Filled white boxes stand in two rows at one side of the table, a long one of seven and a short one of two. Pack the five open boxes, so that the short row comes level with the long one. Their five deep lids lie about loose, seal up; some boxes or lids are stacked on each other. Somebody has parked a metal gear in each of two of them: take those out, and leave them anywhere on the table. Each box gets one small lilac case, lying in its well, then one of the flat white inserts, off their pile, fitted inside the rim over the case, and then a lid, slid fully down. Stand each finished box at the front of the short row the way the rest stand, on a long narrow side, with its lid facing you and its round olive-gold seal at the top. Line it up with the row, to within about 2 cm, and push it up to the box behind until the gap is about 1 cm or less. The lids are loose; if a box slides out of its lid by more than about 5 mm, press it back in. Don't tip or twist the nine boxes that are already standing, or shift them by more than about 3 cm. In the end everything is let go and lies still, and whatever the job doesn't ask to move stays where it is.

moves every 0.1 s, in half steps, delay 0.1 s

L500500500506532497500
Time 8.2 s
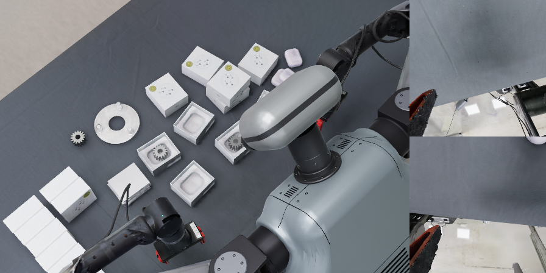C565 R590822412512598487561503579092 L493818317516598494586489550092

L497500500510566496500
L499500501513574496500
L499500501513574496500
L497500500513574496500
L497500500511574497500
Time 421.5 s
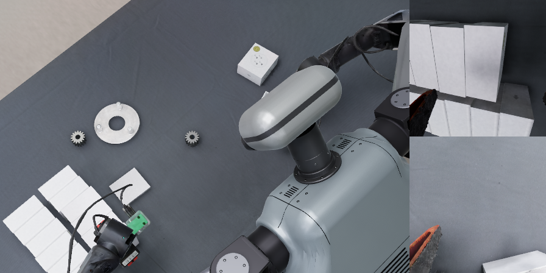C565 R549834411465586464419491558091 L449813321482597518569525432091

R513468619520480472500
R509460586513484479500
R502466554507490487500
R494480525503496497500
R493492510
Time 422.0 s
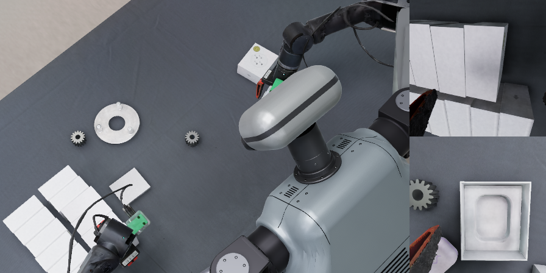C565 R553828429484594470412500547091 L449813321482597518569525432091

R497498506
hold
hold
hold
hold
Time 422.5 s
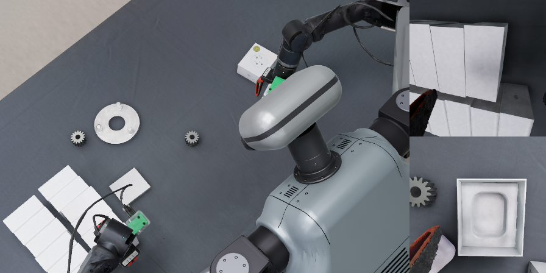C565 R553828430484594470412500547091 L449813321482597518569525432091

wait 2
R500510500
R500518500
R500524497
R502526493
R503528494
R501528496
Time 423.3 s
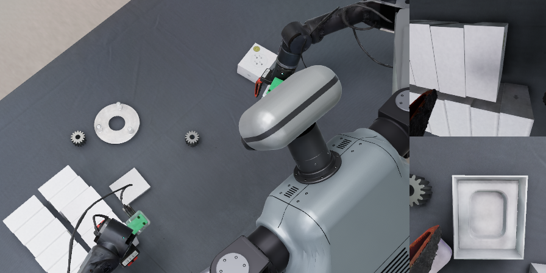C565 R552831430483594470412499547091 L449813321482597518569525432091

R501526496
R503524494
R503526494
R501526496
R500524494
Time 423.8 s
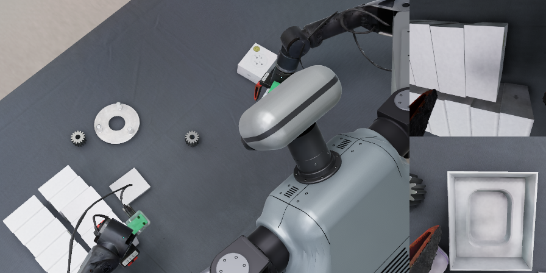C565 R552836431483594470412499547091 L449813321482597518569525432091

R502516493
R503514494
R501516496
R500518497
R501518496
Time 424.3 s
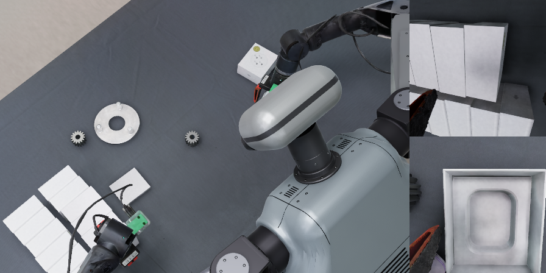C565 R552839430484594470412499547091 L449813321482597518569525432091

R501514496
R501512496
R501510496
R501508496499498499460
R501506496499498499460
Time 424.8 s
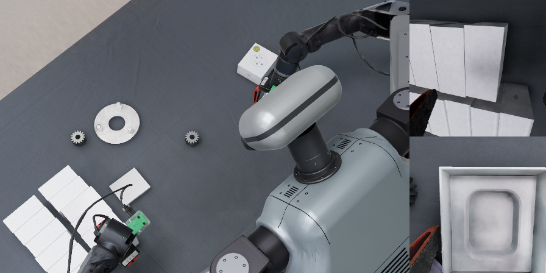C565 R552841430484594470412500547082 L449813321482597518569525432091

R500504497500500500460
R500504497500500500460
R501504496500500500460
R501492496
R501480496
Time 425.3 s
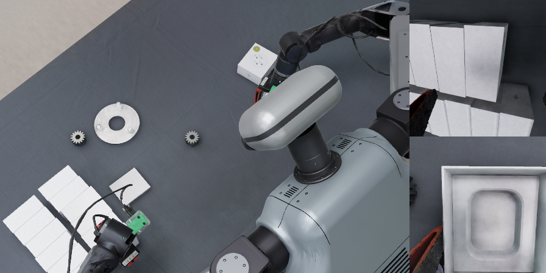C565 R552841430484594470412500547082 L449813321482597518569525432091

R501474499
R500480503
R500488506
R501492504
R501494504
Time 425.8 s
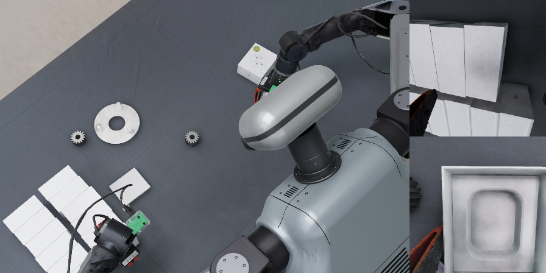C565 R552839429484594470411500546082 L449813321482597518569525432091

R500494503
R500494503
R501494501
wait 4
R497500494
R492498477499500496490
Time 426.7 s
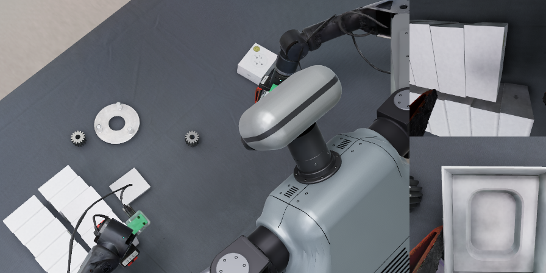C565 R552838429484594470412500547082 L449813321482597518569525432091

R484496457499500493490
R473492435502500493490
R466488419502500493490
R466484410502498493490
R467482409503498494490
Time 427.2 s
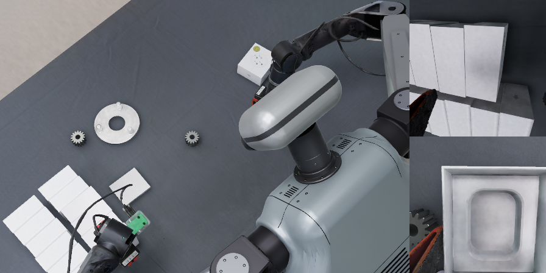C565 R549836416491595471415508552082 L449813321482597518569525432091

R469480411506498497490
R471480419506500500490
R475482429504500501490
R482484445501500501490
R488490464
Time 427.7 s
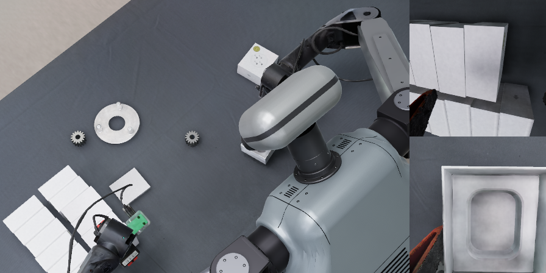C565 R544832399493597475418508556082 L449813321482597518569525432091

R492496483
R494498494
hold
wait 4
R496504493503502500490
R490514473504504501490
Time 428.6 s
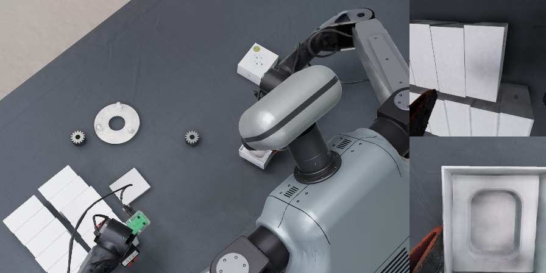C565 R543831398492597477418507556082 L449813321482597518569525432091

R482524439503508503490
R477530402499512504490
R472526377494514508490
R469516365490516513490
R473506370489518514490
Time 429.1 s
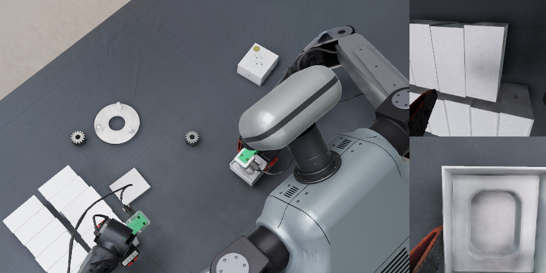C565 R535836380481597482428499570082 L449813321482597518569525432091

R480500388489516511490
R488498419489508506490
R496498456493500501490
R502500484
R503502497
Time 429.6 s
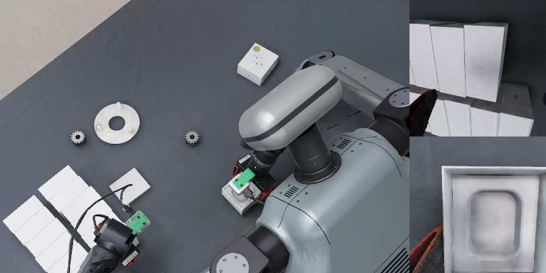C565 R532835365475594478433499575082 L449813321482597518569525432091

R503504497
R503504497
R504504499
hold
hold
hold
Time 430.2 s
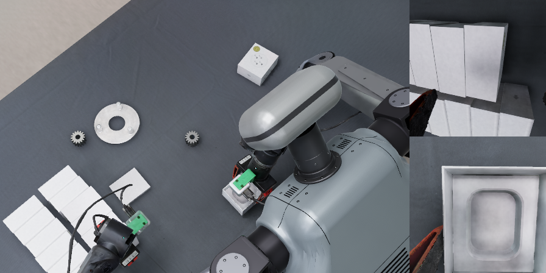C565 R532836364475594478433500575082 L449813321482597518569525432091

hold
R500508500
R500514503
R501520501
R503522503
R503522500
R503522500501502499490
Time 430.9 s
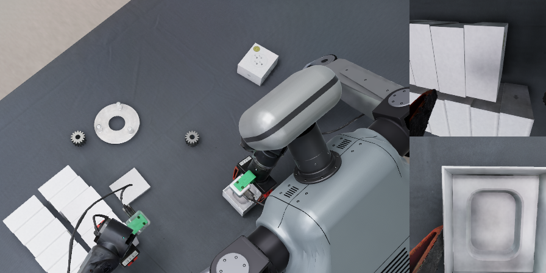C565 R533839365475594478433499574082 L449813321482597518569525432091

R500514500501502499514
R500506497499500499511
R500502500500500500509
hold
hold
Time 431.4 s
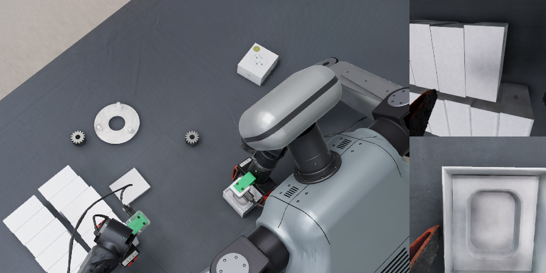C565 R533841365475594479434499575091 L449813321482597518569525432091

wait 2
R500488500
R500476500
R499470501
R494476503
R494476503
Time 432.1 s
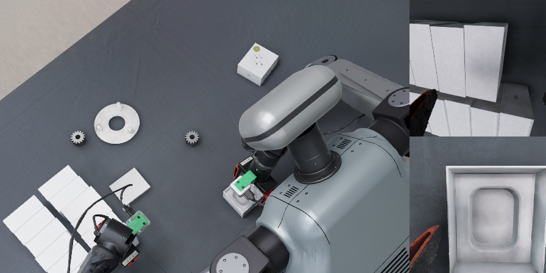C565 R533838365475595479434500575091 L449813321482597518569525432091

R497470500
R496464501
R494462503
R494470503
R494470503
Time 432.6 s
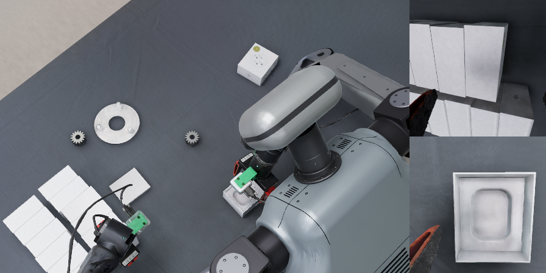C565 R533831365475595479434500575091 L449813321482597518569525432091

R497468500
R496474501
R497486503
R499494501
hold
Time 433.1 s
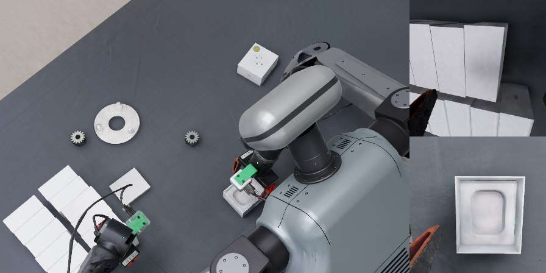C565 R533828365475594479434500575091 L449813321482597518569525432091

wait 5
R501502507
R507508521500502497500
R516518543497504494500
R526528570497510491500
R537534595499516490500
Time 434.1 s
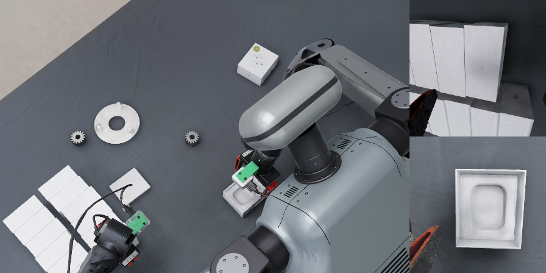C565 R535829369477594476434503575091 L449813321482597518569525432091

R545538612500518492500
R558536625499522493500
R570534635497526491500
R582528644499528493500
R590522647501530496500
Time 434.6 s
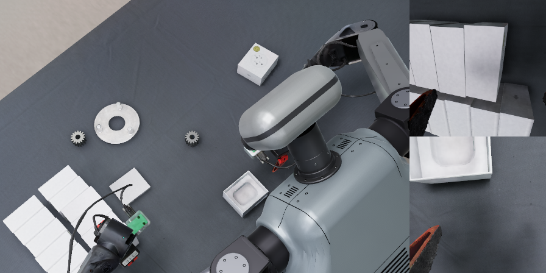C565 R547835394478594475444508582091 L449813321482597518569525432091

R596512647503532497500
R600504640506532500500
R599496630507532502500
R598492617507530502500
R591488604510526502500
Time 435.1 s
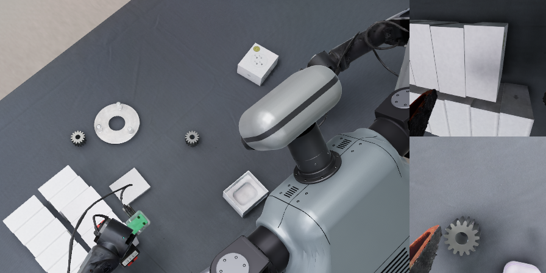C565 R567836421471594482461506592091 L449813321482597518569525432091

R580486587510522502500
R563486564508518503500
R542490543507512502500
R525498523503506500500
R511500511
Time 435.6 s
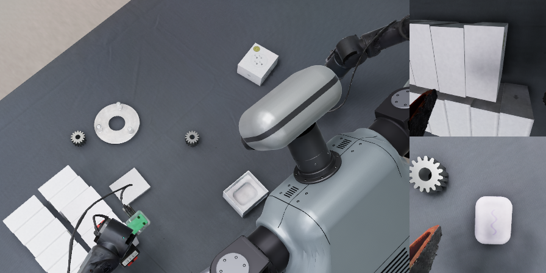C565 R579833434467594490472500596091 L449813321482597518569525432091

R504502507
R503502506
R501502504
R501502504
hold
hold
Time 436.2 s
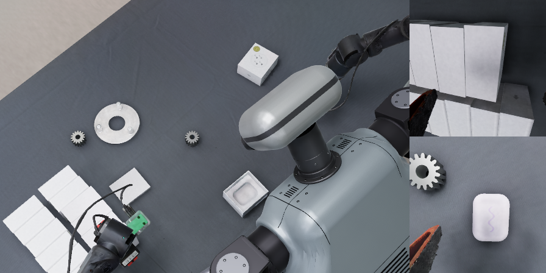C565 R579833434467594490472500596091 L449813321482597518569525432091

hold
hold
R500508500500500500476
R500518500500500500476
R501524499500500500486
R501526496
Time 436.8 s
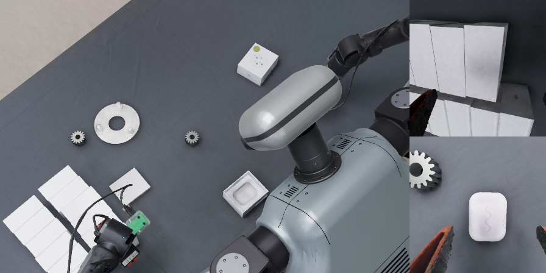C565 R579835436467594491472499596068 L449813321482597518569525432091

R502526493
R502526493
R502524493
R500522494
R501522496
